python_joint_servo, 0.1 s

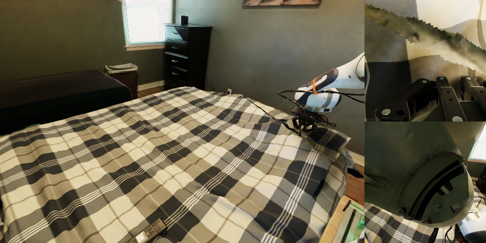R joints -55 48 0 -88 1 137 33, 403 -579 132, 1 0 -100, 100 0 1, 12. Camera 180 543 713, 65 -56 -52, -63 -78 5
arm.servo_j([-0.958, 0.837, -0.007, -1.534, 0.016, 2.383, 0.577])
arm.gripper.move(0.012)

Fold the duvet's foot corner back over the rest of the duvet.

arm.servo_j([-0.918, 0.662, -0.010, -1.686, 0.011, 2.354, 0.623])
arm.gripper.move(0.000)
